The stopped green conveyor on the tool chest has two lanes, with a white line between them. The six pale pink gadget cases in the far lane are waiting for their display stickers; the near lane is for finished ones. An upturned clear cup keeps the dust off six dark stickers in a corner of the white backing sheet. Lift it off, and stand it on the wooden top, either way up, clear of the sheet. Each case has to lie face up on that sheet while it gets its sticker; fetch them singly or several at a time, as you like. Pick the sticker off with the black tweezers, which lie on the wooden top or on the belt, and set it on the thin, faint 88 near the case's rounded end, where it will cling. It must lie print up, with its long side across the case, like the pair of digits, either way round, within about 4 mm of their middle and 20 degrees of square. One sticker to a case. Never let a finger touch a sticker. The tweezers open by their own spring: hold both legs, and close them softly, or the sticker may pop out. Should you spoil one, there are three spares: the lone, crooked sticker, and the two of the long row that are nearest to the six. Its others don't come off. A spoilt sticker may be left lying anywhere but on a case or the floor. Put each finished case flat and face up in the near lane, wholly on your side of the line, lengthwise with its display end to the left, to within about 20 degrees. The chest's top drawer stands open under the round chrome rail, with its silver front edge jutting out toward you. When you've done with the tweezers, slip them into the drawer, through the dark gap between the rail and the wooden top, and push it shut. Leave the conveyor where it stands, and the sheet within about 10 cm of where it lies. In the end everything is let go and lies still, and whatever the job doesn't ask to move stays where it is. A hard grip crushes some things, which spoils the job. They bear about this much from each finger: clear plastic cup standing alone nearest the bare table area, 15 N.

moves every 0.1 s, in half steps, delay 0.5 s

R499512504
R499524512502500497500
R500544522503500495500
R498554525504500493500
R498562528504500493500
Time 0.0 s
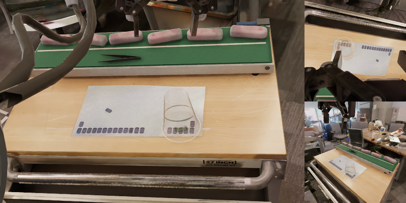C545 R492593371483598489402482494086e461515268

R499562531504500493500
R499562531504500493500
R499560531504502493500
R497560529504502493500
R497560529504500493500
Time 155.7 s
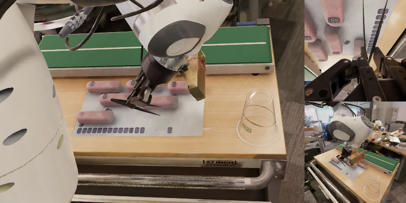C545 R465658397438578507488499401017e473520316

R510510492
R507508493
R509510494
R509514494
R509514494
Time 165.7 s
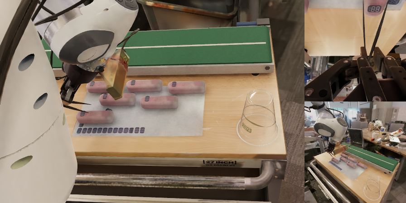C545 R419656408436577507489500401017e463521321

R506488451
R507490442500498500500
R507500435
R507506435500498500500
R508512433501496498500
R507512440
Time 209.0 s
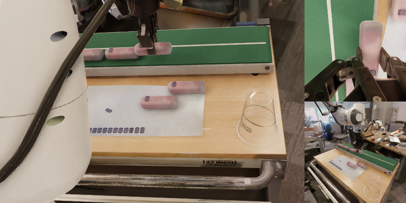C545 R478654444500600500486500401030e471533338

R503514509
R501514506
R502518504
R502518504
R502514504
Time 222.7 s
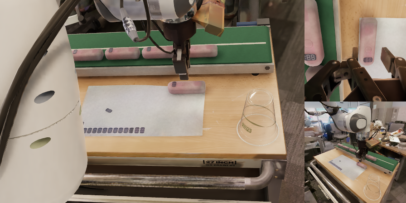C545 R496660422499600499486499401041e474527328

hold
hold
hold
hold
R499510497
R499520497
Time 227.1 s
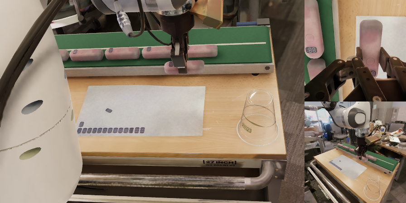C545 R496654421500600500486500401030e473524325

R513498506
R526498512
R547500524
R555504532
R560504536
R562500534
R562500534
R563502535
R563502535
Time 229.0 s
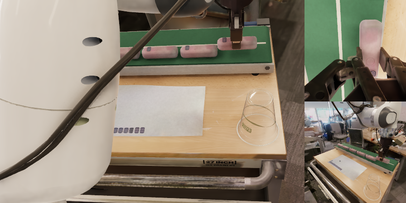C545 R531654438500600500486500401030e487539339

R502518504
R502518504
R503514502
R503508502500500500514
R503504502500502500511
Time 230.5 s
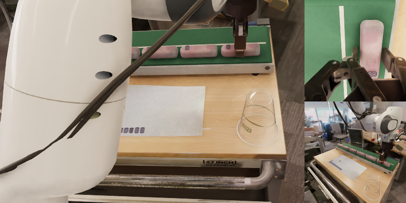C545 R533661440500600499485499401041e489543342

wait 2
R500486500
R500474500
R499452497
R498442496
R497440498
R495442497
R497456498
R497464498
R497484498
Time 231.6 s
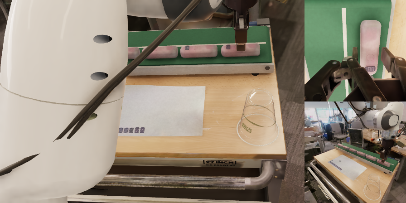C545 R534652440501600499485499401041e487541340

R497496498
R497500498
hold
hold
hold
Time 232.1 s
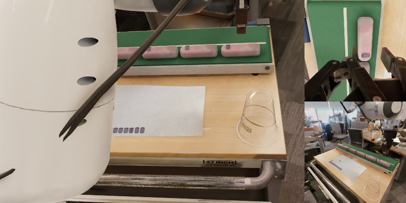C545 R534643440500600499485499401041e486538338

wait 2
R494502494e497496498
R483508479495508504500e489492498
R469516460489516505500e478488497
R455520441483524508500e466484497
R442520425481532511500e457478493
R435516411479538513500e451474487
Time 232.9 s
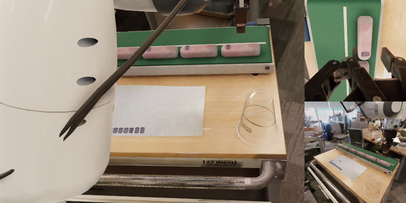C545 R533643440500600499485499401041e485537337

R426508402478544514500e448470480
R415500397476550518500e447468474
R406492396474554521500e449468468
R397486398474556524500e453466462
R387478406477558528500e459466453
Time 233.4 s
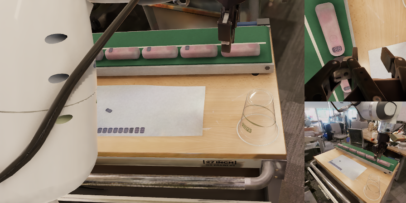C545 R518648420486598483458479412041e477532335

R379470415476558532500e465466448
R376464422476556537500e476470446
R377462435475554541500e487474448
R379456443474550543500e496478449
R389452454474544543500e503482452
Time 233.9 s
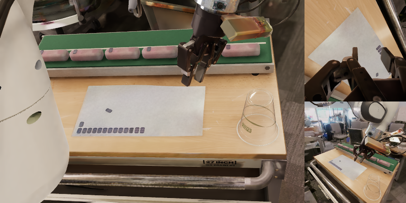C545 R490644393452585477430447452041e467524326

R398450466476538544500e510484456
R412452473477532542500e514490464
R431458478478526536500e514492471
R447462486483520529500e513494477
R462472492487514523500e510496485
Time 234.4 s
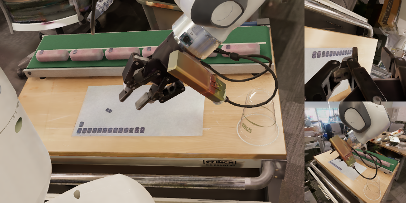C545 R458633378416553490447415501041e464518314

R480484494491508513500e507498493
R496494499e502500497
hold
hold
hold
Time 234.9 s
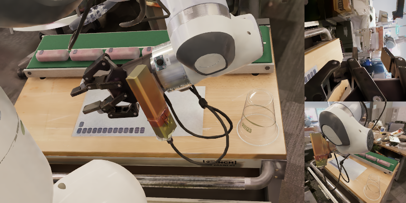C545 R443623373404527501474406523041e467516307

hold
hold
hold
R508510491494502501500
R515518481488506504500
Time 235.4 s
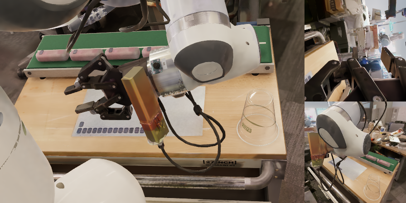C545 R442622373403525502477406526041e464517311

R524530468480508508493
R526534462473510511493
R533538457471512512489
R534538460471512512495
R532538459471512512491
R534540456471510512495
R534538456471510512491
R537538460471512512495
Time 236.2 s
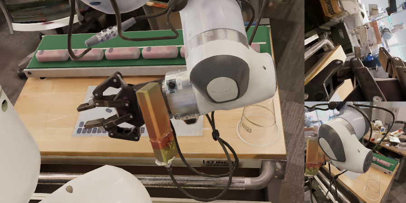C545 R448630364402519505486412546033e458523325

R538538458471512512491
R536538457469510513495
R536538457469510513490
R535540458471512512495
R535538458471512512491
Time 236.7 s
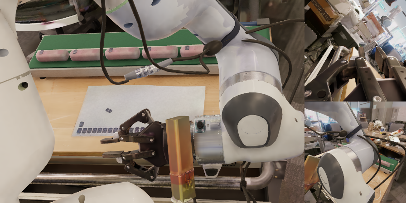C545 R457640353401511513501429570018e462537343

R537538460471512512495
R543538468470512509492
R547538476471514504500
R553536492471516500500
R557536502471518497500
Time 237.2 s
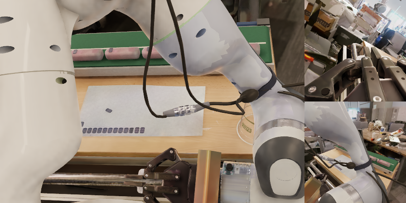C545 R466651341403506522517453587008e474554355

R562536505471518497500
R562536505472518496500
R562538505472520496500
R560538507470520494500
R559538506470518494500
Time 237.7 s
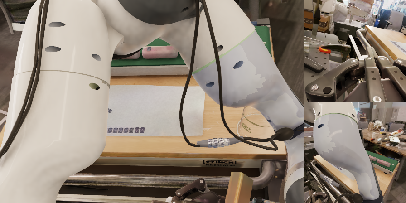C545 R479661336407510534531480593000e485567358

R562538505470516494500
R560536504470518494500
R555534503473518497500
R535522502482512498500
R528518502487506498500
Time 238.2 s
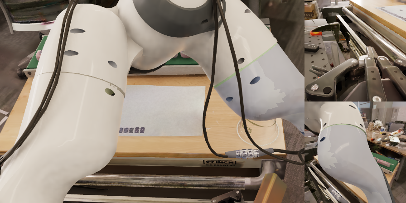C545 R496673337415527546549507587000e491574358

R528518502485506497500
R529516503488508497500
R521512502491506496500
R514510500492504497500
R513508499494504498500
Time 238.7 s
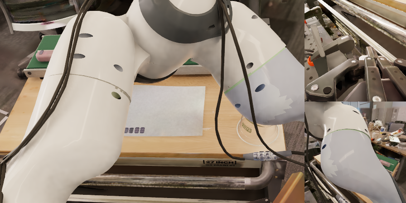C545 R507680338422538549559522578000e493578358

R513508502494504498500
R514508500494504498500
R514508500494502498500
R513506499494502498500
R507504500
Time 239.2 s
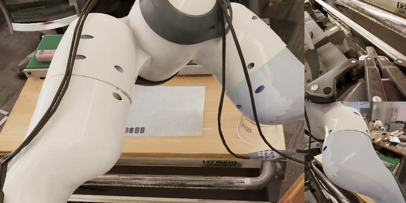C545 R512683338425543550564527572000e493579358

hold
hold
hold
R512506501496502499500
R521512502491506499500
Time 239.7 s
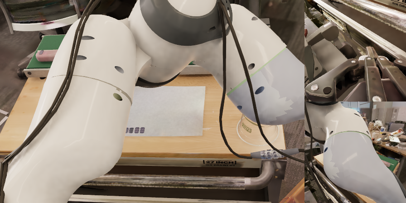C545 R514684338426546550565529570000e493579359

R533520505485508497500
R540524505482510498500
R544526506481512497500
R544528506481512497500
R537524506488510497500
R531518511494506498500
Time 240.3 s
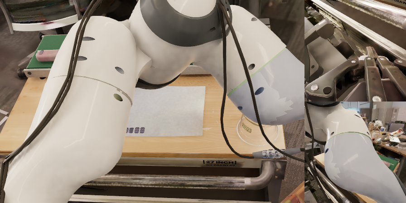C545 R519687339429551549569534564000e493581359

R521514516504502501500
R514510522512498503500
R508506524519494503500
R511504531525494502500
R509504537525494502500
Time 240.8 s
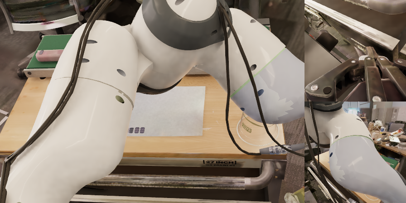C545 R528693340435558548575539553000e494583358

R509504540528494502500
R509504540528494502500
R509504540529496503500
R509506537529496500500
R508506534527496499500
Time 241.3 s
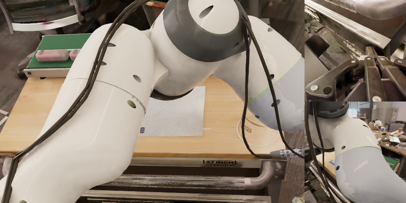C545 R530694348431547555571529564000e501586355

R506502523516498501500
R504500522513500502500
R504500522516500498500
R506500523517500499500
R506500521512498501500
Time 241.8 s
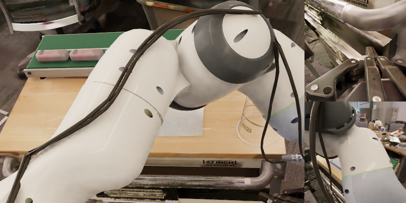C545 R531696357428532562568513572000e508590351

R506500516509498501500
R504500515507500500500
R504500515506502499500
R504500512506502499500
R502500511
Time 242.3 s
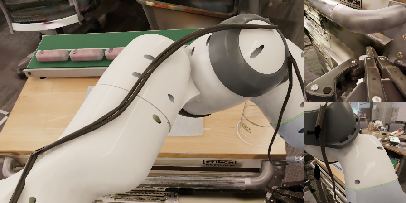C545 R532696361428525564567504574000e510592349

R502500511
R503500507
R503500507
R503500507
R503500507
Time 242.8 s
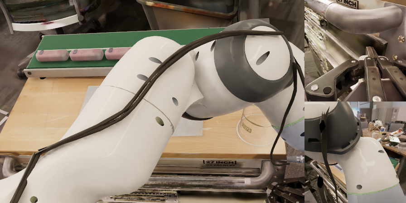C545 R532696363428523565567501574000e511593348

R503500507
R503500507
R503500507
R503500507
R503500507
R503500507
R503500507
R503500507
R503500507
R504500501494502501500
R506502494487504501500
R507502483477508499500
R503500473470510502500
R501498469468510501500
R502500472470508502500
R499498480478506500500
R498498484484504499540
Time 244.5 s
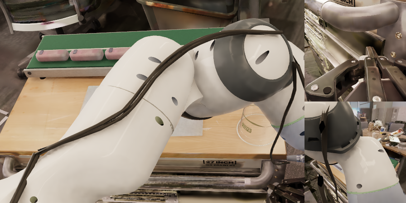C545 R533697361430530565570512570000e509591350

R499500483483504501540
R502500482484504502540
R503498485486504500540
R501498484486504500540
R498498484486504500540
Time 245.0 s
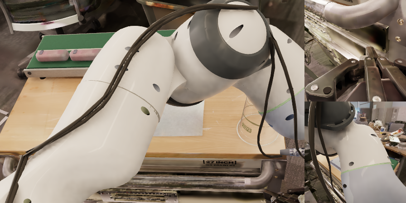C545 R534698356434543562574526562002e505587353

R498498489490504501540
R499498494496502499540
R499496497500500500533
R501496498500500500524
R499496497500500500516
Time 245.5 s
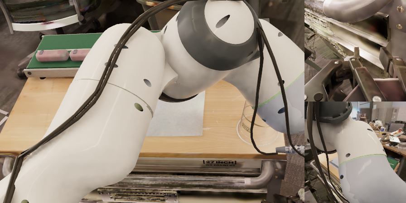C545 R535698352436551558576535554045e502586354

R499496497500500500507
hold
hold
hold
hold
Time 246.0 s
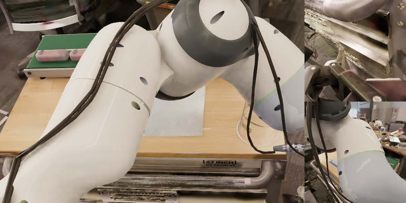C545 R535698352437552558577536553086e501585355

hold
hold
hold
hold
hold
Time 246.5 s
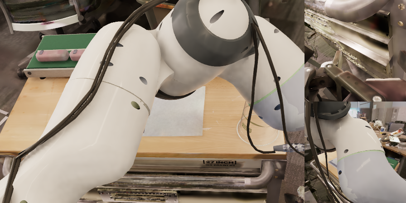C545 R535698352436552558577536553086e501585355

hold
hold
hold
hold
hold
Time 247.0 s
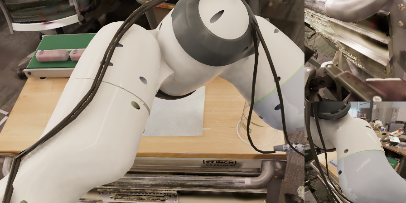C545 R535698352436552558577536553086e501585355

done
